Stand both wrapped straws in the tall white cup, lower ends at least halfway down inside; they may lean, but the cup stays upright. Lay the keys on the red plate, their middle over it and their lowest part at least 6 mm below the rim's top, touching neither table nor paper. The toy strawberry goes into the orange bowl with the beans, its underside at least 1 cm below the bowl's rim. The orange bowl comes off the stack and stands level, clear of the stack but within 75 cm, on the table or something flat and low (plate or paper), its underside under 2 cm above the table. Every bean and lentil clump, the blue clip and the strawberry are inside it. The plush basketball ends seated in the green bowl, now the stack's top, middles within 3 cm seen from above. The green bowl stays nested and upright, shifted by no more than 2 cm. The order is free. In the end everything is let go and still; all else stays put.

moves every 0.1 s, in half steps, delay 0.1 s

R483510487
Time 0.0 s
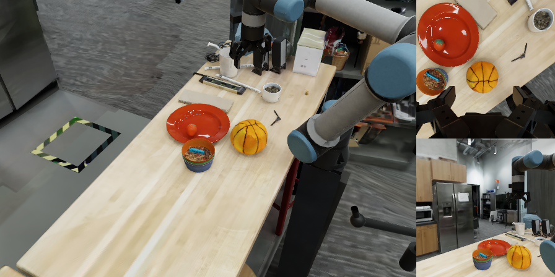C543 R535682541499600501592501539085

R468518474501500496500
R439536452502500492490
R424546440503500490490
R405556426503500490482
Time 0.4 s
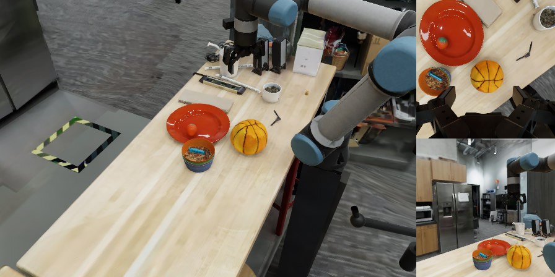C543 R528686535501600502592498539080

R401558420503500489491
R395562418503500489483
R395562418503500489491
R397562419505500489483
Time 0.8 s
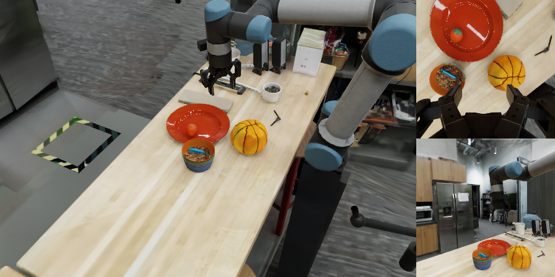C543 R509697521508600504591491539062

R398560417506500487491
R397560419505500489484
R395562418503500489491
R397566419503500489483
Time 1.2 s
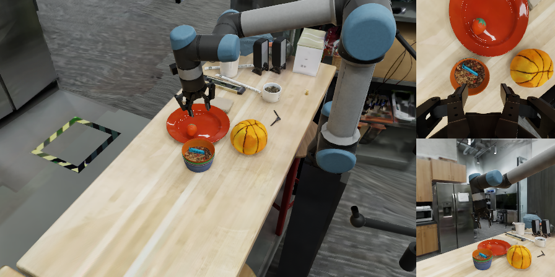C543 R490708506515599507591483539045

R399568419504500487491
R430582441503500489484
R460596461503500489492
R494586486503502490489
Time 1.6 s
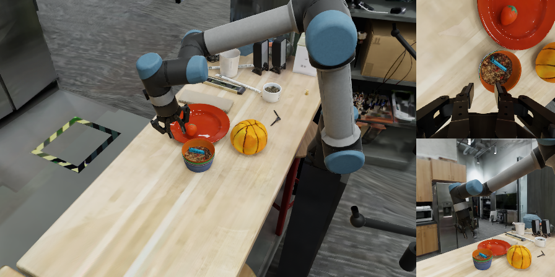C543 R474721494522597509589476539029

R506566495502500492500
R510534501
R506518500
R504506499
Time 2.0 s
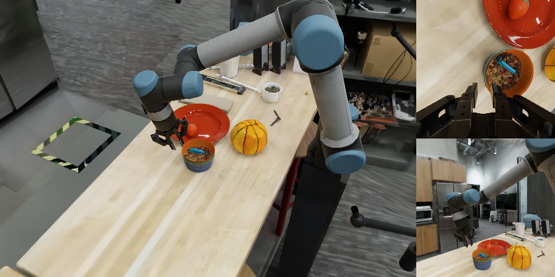C543 R473731492525596511588473538021

R504506501
R504502501
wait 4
R508520502
R513538506
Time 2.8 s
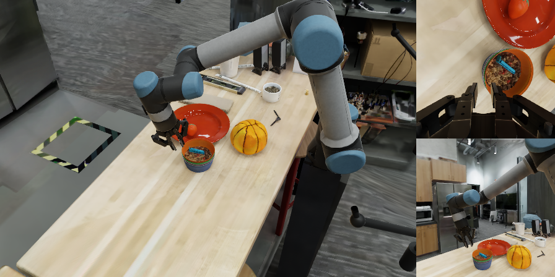C543 R474732493526596511588472538021

R517550507
R514546508
R511534505
R507522504
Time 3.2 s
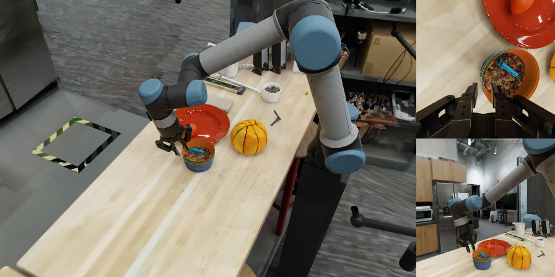C543 R477740494526596511588472538021

R503516503
R503516503
R501512502500500500478
R501504502500500500478
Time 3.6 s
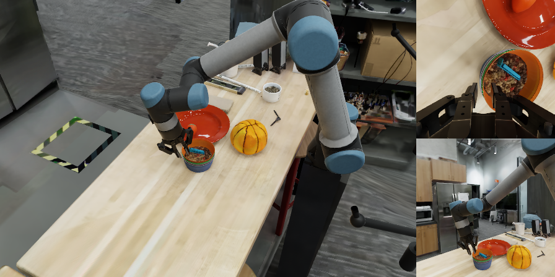C543 R477742494526596511588472538021

R499502502500500500479
R499502502500500500493
hold
hold
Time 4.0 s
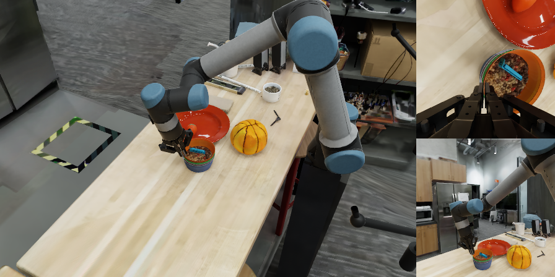C543 R477743494526596511588472538002

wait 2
R500482500
R500464500
R498430499
R497412497
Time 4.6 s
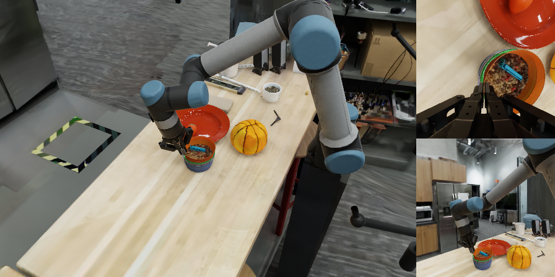C543 R478739494526596511588472538002

R479416465
R464436431
R446466394
R442486380
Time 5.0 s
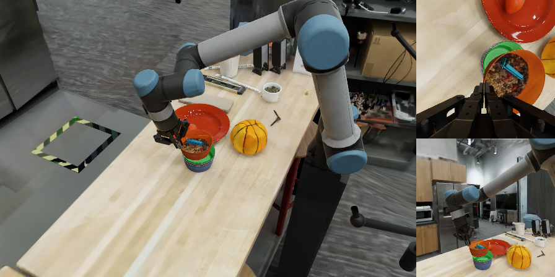C543 R474727487526596511588472538002

R440506373
R440512373
R452538396
R464562418
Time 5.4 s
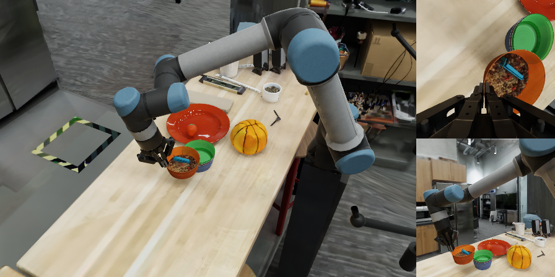C543 R463728465526596511588472538002

R482570457
R490562478
R496534493
R499514496
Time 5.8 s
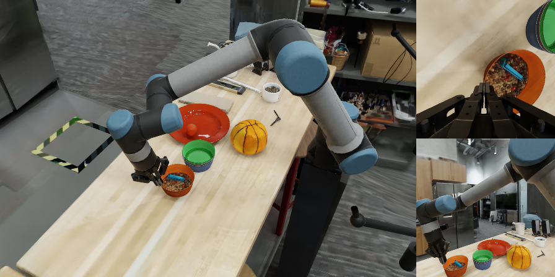C543 R460740458526596511588472538002

R499498496
R499498496
R499496496
R499496496
R499496498
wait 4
R500514500
R500532500
R500536500
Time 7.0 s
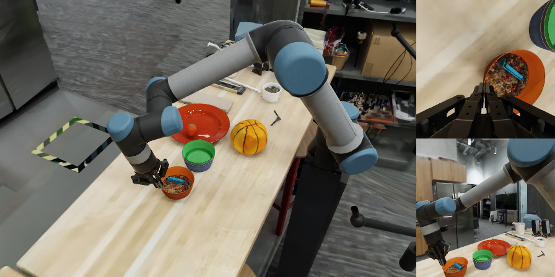C543 R460742457525596511588472538002

R500532500
R502524501
R504526501
R504518501501500498520
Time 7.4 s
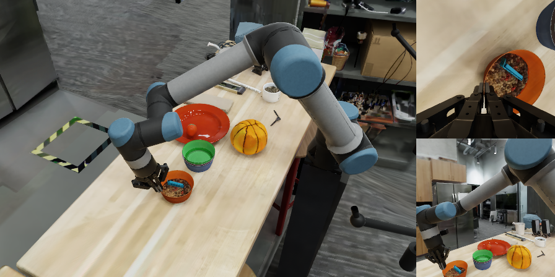C543 R459746457525596511588473538002

R504514501501500498520
R504508501501500498520
R502508501500500500509
R502506501
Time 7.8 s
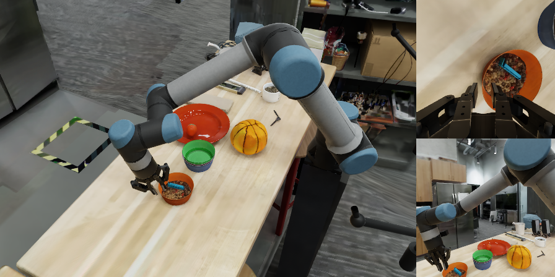C543 R460747457525596511588473538021

R502506501
R504504501
R502504501
hold
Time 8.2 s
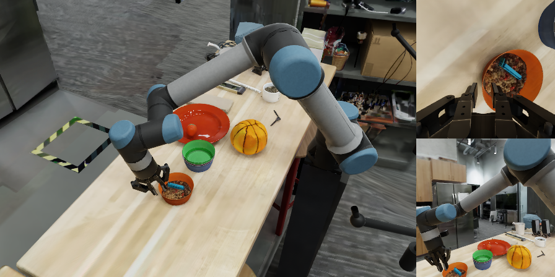C543 R460748457525596511588473538022

hold
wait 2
R496480499
R490460497500502500500
R491430508501508504505
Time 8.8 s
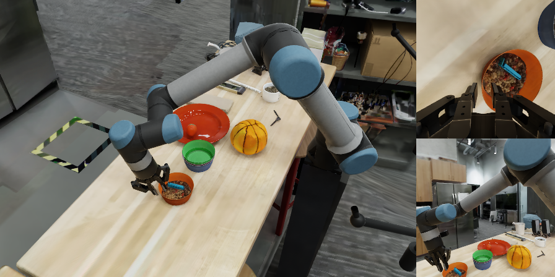C543 R460747457526596511588472538022

R496412520500514508505
R516432572498518512512
R531464614496520513507
R542490644498520514512
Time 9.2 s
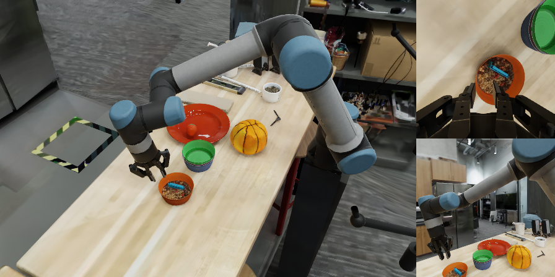C543 R461735464522597508592477531030

R541492642498520514506
R543494642498520512511
R542494644497520511506
R542494644497520511512
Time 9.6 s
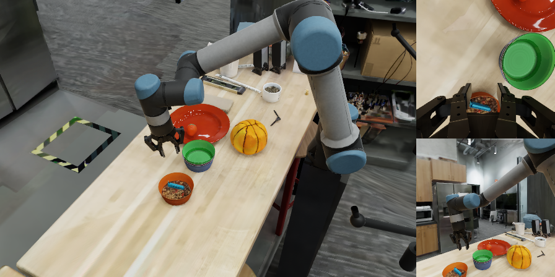C543 R468734490515599505597485519042

R542494644498520514507
R543498642498520514512
R543504642498520514506
R539518629497518511511
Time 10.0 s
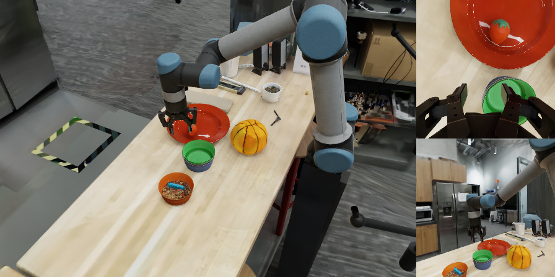C543 R476734517507600502600493506054

R535530613499516510505
R526532581498512508507
R519528560498510506500
R510516528
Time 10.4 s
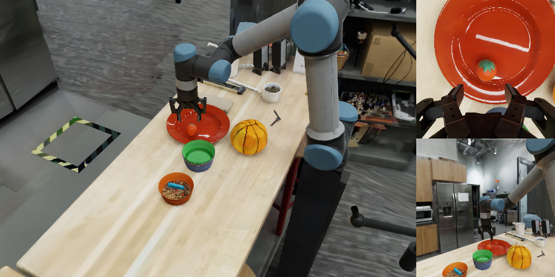C543 R482739536501600500600499496062

R505508512
hold
hold
R500518500
R500536500
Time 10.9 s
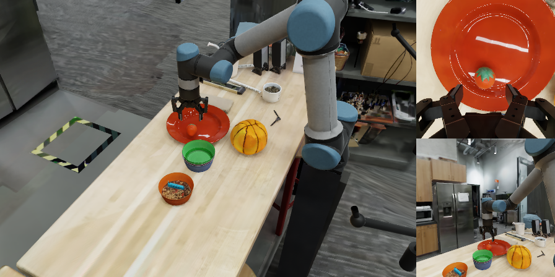C543 R483741539500600500600500495063

R500556500
R502562499
R502554499
R502540499
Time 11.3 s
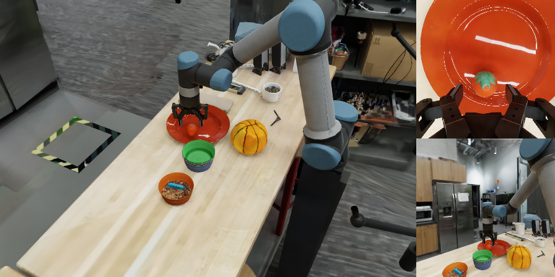C543 R483750539500600500600500495063

R500526500
R500522500
R500512500
R502506499
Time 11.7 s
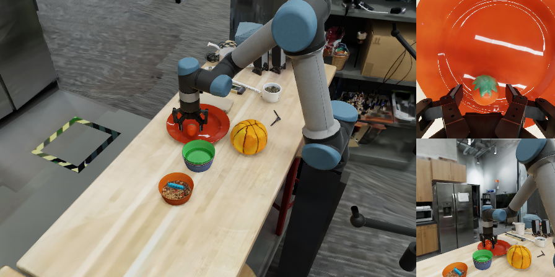C543 R482755539500600500600500495063

hold
hold
hold
hold
R500500500500500500460
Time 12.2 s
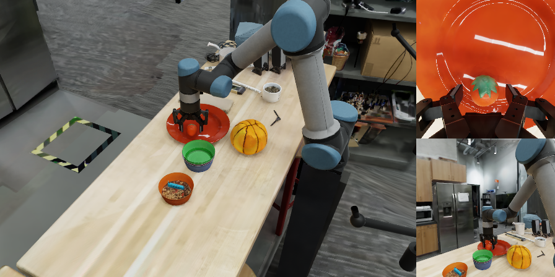C543 R483756538500600500600500495063

R499500502500500500460
R499498502502500501460
R499498502502500501460
R500482500500500500461
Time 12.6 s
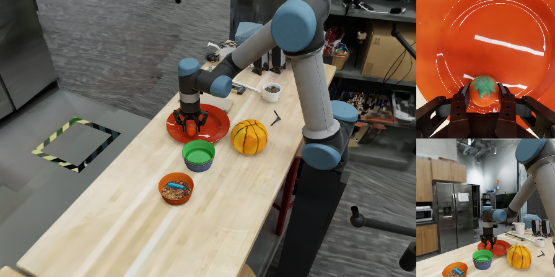C543 R483755539500600500600500495039

R500464500500500500461
R499430498500500500461
R497408495
R491406453
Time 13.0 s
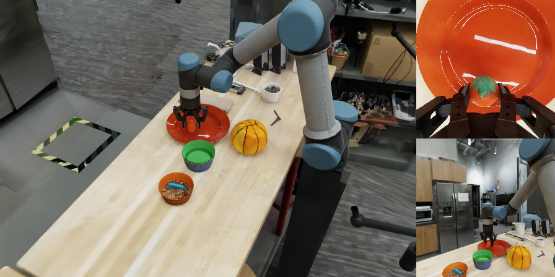C543 R483748538501600500600499495039

R487418412
R482454371
R482478359
R480496350
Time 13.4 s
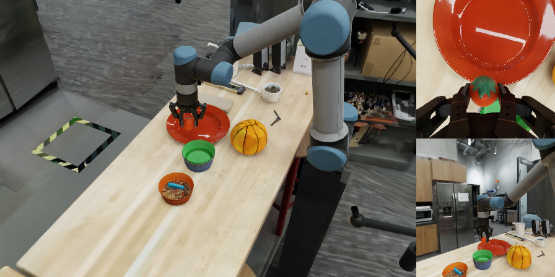C543 R481736522501600500600499495039

R480496350
R480498350
R482498351
R482498351
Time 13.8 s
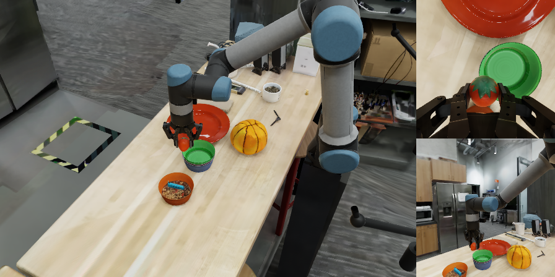C543 R478736494501600500600499495039

R480498350
R483510363
R485520376
R490534422
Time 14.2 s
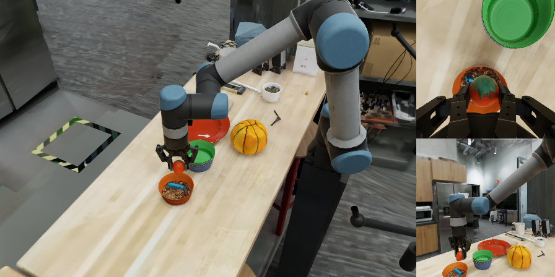C543 R475736468501600500600499495039

R491540453
R496528486
R498512491
hold
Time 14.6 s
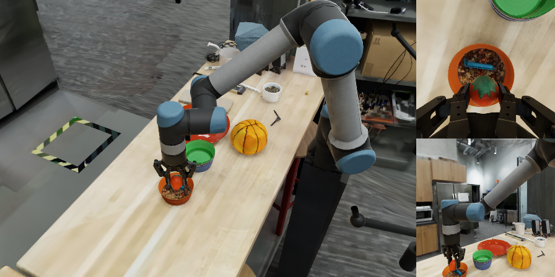C543 R474742460500600500600500495039

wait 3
R498516499
R498532499
R498540499
R501538498
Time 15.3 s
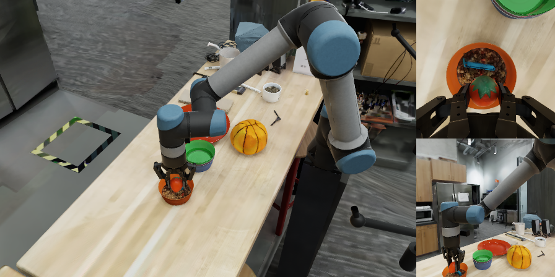C543 R474745460500600500600500495039

R500532500
R502528501
R502516501500500500514
R502508501500500500514
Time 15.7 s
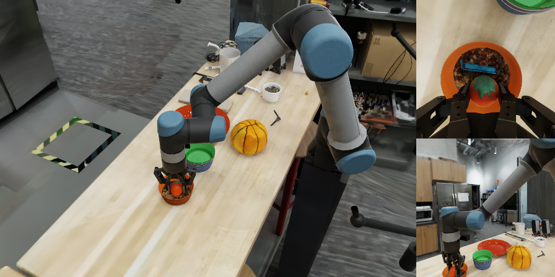C543 R474751460500600500600500495039

R502502501500500500514
R502502501500500500510
hold
hold
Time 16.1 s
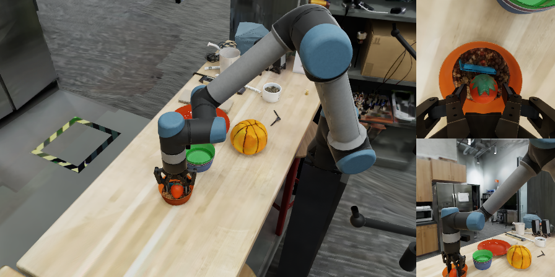C543 R474751460500600500600500495053

hold
R500476500
R500450500
R505412506
R509394511
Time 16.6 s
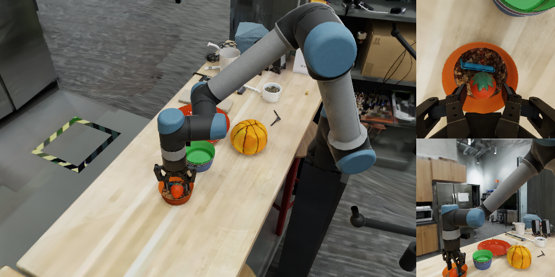C543 R474746460501600500600499495053

R545410551499500502509
R579438584499500502509
R606466613500500500513
R606472611500500500505
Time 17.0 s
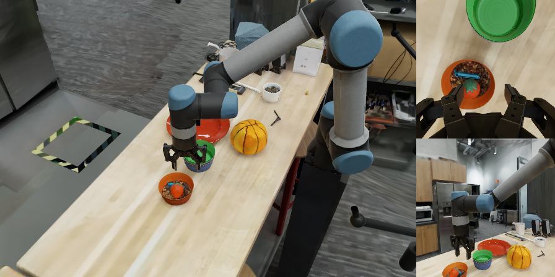C543 R484732470500600500600499495061

R610478614500500500509
R610478613499500502505
R612480615499500502509
R612482615500500500505
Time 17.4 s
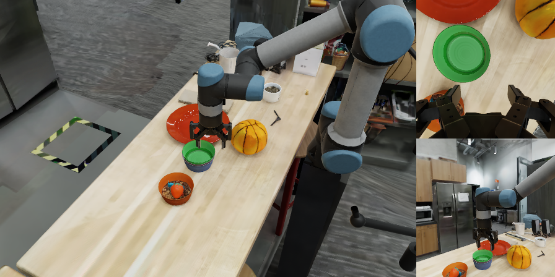C543 R504729491500600500600500495070

R612484615502500501509
R612488613502500501505
R604498604500500500508
R596504598
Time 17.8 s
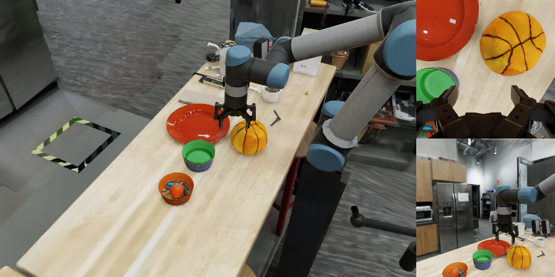C543 R525726511500600500600500495079

R572508574500498500505
R555506554
R528504525
R514502510
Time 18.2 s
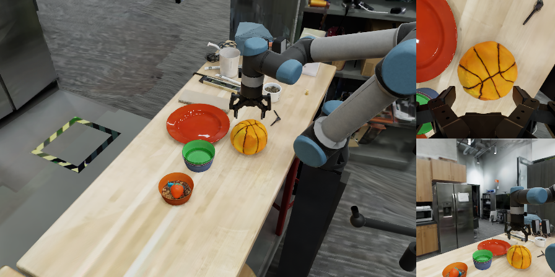C543 R537728524500600500600500495084

hold
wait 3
R500524500
R502550501
R502566501
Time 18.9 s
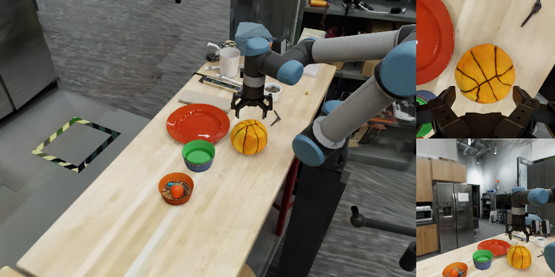C543 R538730525500600500600500496084

R502562501
R500552500
R500546500
R500526500
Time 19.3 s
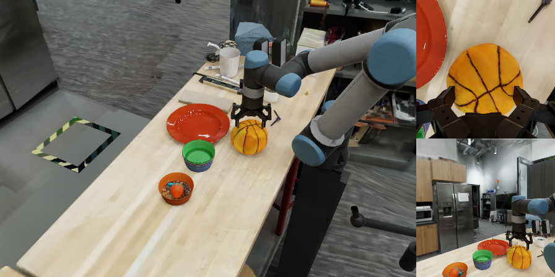C543 R538741525500600500600500496084

R500512500
hold
hold
hold
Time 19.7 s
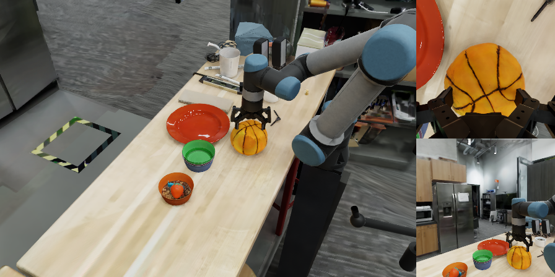C543 R538743525500600500600500496084

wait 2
R500500500500502500460
R500500500500500500460
R500500500500500500460
R499500502500500500460
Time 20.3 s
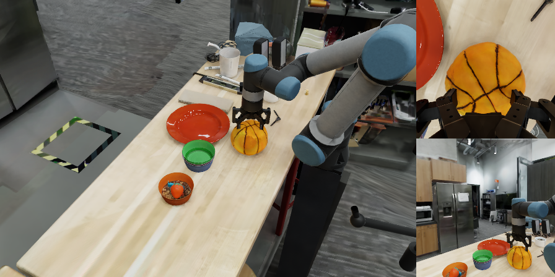C543 R538743525500600500600500495062

R499500502500500500460
R499500502500500500460
R499498502500500500460
R499498502500500500460
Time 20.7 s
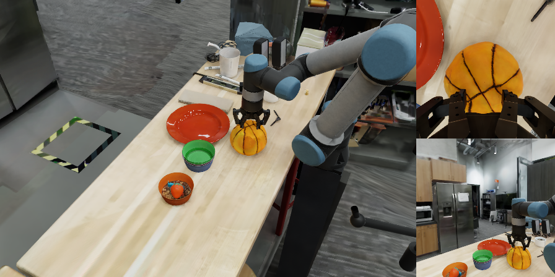C543 R538743525500600500600500495044

R500480500
R501462498
R500430500
R498410501
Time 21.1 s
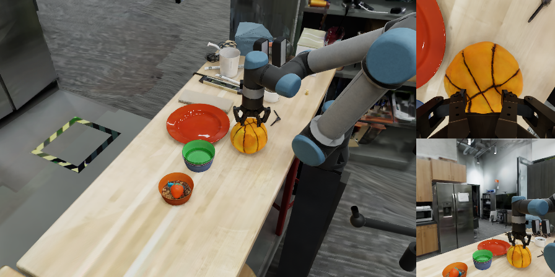C543 R539739525500600500600500496043

R479396494
R463396483
R427428464
R406456451
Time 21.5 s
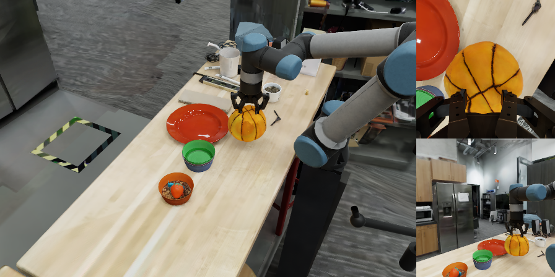C543 R534722523500600500600500496043

R388486441
R388492441500500500460
R386496441500500500460
R386496443500500500460
